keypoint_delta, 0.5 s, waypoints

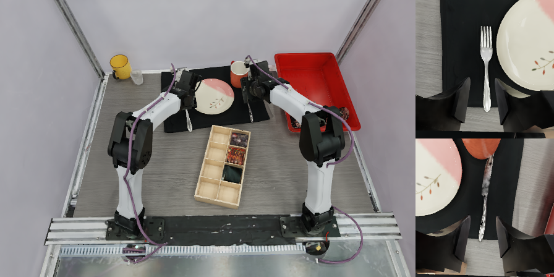R 171 819 659, -12 74 66, 97 -4 23, 42. L -114 828 630, -14 73 68, 98 2 18, 40. Camera 911, -1 87 48, 100 2 0

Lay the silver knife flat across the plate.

R498531514515479528509485512 L505520505493496502503496502
